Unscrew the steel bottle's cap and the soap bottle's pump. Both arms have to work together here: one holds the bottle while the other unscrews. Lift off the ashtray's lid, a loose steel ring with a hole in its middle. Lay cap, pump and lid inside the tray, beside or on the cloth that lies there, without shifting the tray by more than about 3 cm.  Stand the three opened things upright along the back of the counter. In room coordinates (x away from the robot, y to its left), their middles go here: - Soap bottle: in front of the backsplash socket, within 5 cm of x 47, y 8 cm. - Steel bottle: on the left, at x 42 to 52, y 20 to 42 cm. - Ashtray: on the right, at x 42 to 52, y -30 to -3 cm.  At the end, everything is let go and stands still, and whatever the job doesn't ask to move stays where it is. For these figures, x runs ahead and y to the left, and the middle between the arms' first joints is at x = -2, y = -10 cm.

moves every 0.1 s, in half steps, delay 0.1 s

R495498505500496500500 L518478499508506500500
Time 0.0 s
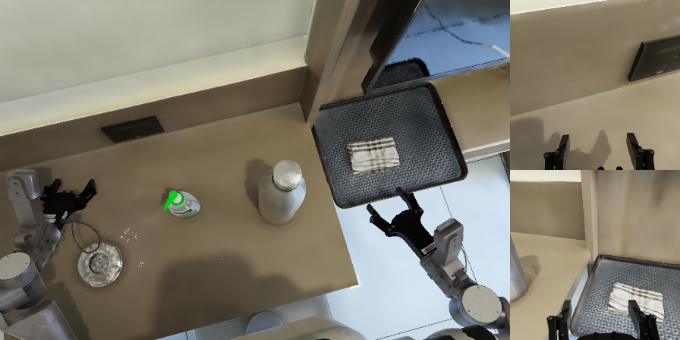C575 R573718294450527582586504551070e602669166 L403722304505559580600496497071e434710181

R488494510502494500500 L537456499514512501500
R486492512502492500500 L547442497518516499500
R486492512502492500500 L547442497520516500500
R488494512502492500500 L546444494520516500500
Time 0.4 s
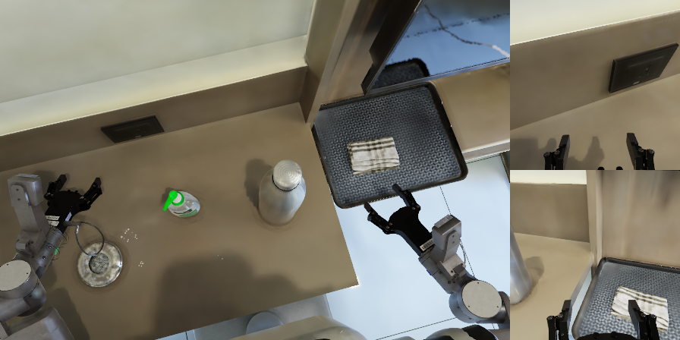C575 R571717296446526580584504555070e603671168 L411713304512550586599497487071e435710179

R485492514502492500500 L548444493519518497500
R485492514502492500500 L548444495517518497500
R488492512502492500500 L540454495514514499500
R485492514502492500500 L543456496515516497500
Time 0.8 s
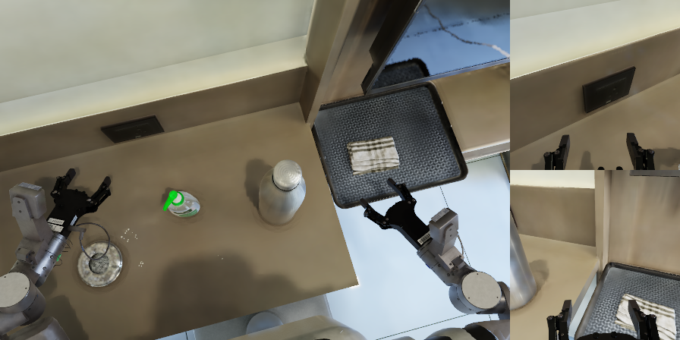C575 R568716298441525577580504560070e607673171 L422701303525538589596498473071e437709177

R483490517504490501500 L550456495515518495500
R478488518504488501500 L552454493517520497500
R478490518502488500500 L554454494515522497500
R479490516502488500500 L556458494513524494500
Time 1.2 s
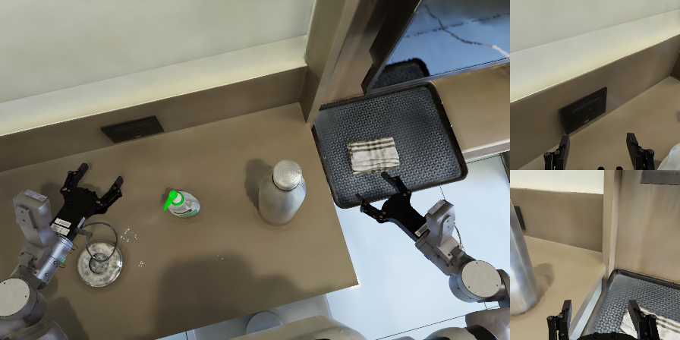C575 R564714302436524573575503566070e610676176 L433692302540527588591498459071e437710177

R479490516504488501500 L558458495515524495500
R478490518504490503500 L560462493513524494500
R478488518502490502500 L560466493511526494500
R478488518502488500500 L562468493511528494500
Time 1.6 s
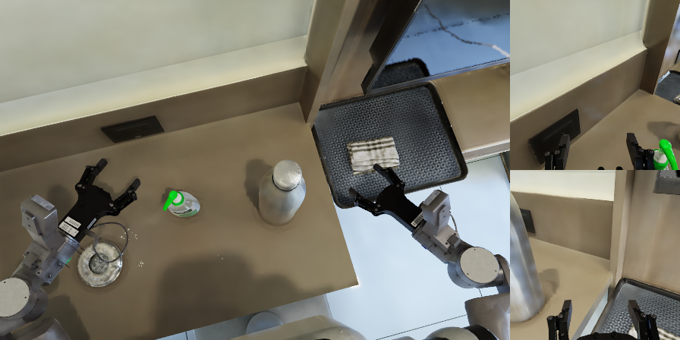C575 R560712305430522568570503571070e614678182 L445684300556517581582499443071e435709178

R479488516504488501500 L562470493511528494500e470492509
R481490517504488501500 L564472494509528494500e462490509
R480490519502488502500 L562480493507528495500
R478490518502488502500 L567480492507532493500
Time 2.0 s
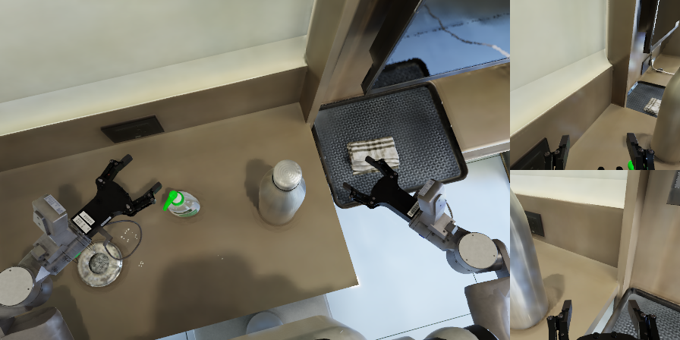C575 R556710308425520563565502576070e617681187 L457680299571510570571500429071e431708181

R478488518504490501500 L567480490507532493500
R478488518504490501500 L567482492505532493500e454484526
R479488516502488500500 L569482491505534493500e446480529
R481490517502488500500 L567492492503532496500
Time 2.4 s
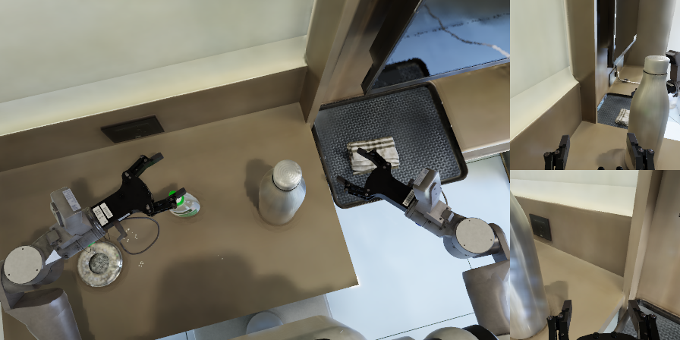C575 R552708311420518557558501581070e620683195 L472675296587503550550500413071e424707189

R480490519504488503500 L569490491503534494500
R478490518502488502500 L569488491503534494500e468484553
R480488519502490500500 L569488491503534494500e463478554
R488492512502494500500 L540498495500520498500
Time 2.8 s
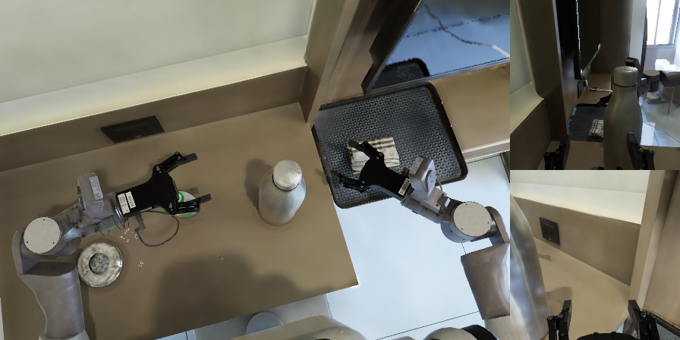C575 R548706314416517552552501585070e622685201 L485673294595498530530500405071e419705196

R490494508502494500500 L535496496500518498500
R488494508502494500500 L538494493501520496500e479484537
R488492510502494500500 L540492493503520494500e475478536
R491496506 L525500499500512500500
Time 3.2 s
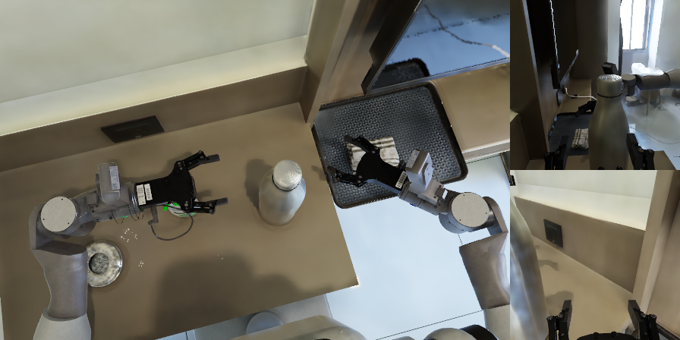C575 R546705316414516549549500587070e623685205 L492672293598495518518500402071e416702203

R495498505500496502500 L522498500500510500500
R495498505 L521496498500510498500
R495498505 L519496495500510498500e478480518
R495496503502498500500 L515496497500508498500e471474515
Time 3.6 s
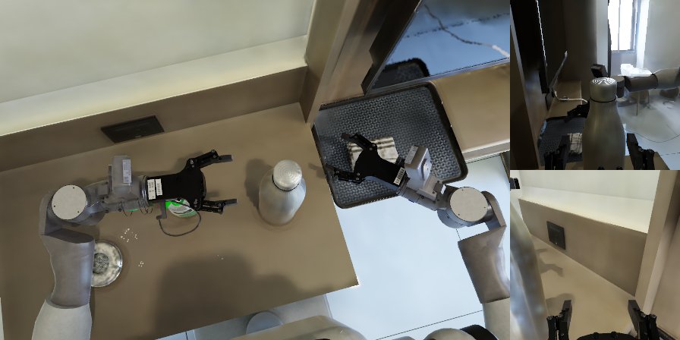C575 R545704317413515547548501588070e623686208 L496671292599493511511500401071e414700208

R497498504 L512502500500506500500
R497498504500496500500 L514500501500506500500
R495498503 L514498499500506498500e487486516
R497498506 L513498498500506498500e481480515
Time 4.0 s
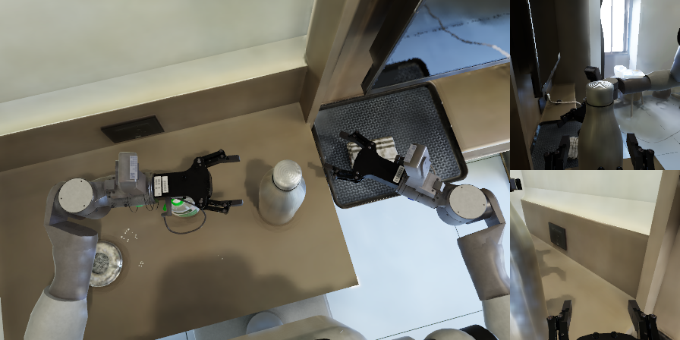C575 R544704317412515545546500589070e623686209 L499671292600493506506500400071e411697211

L506504499
hold
hold
hold
